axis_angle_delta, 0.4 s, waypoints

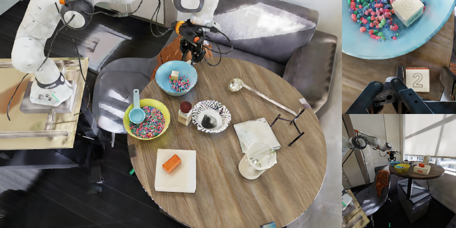R 683 -40 27, -22 -30 -93, -59 80 -11, 55. Camera 584 -793 840, 2 51 -86, 100 -3 0

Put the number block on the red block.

position: 0.8 0.0 -0.5; rotation: 0.79 -0.59 0.17 2.0; gripper: 5.5
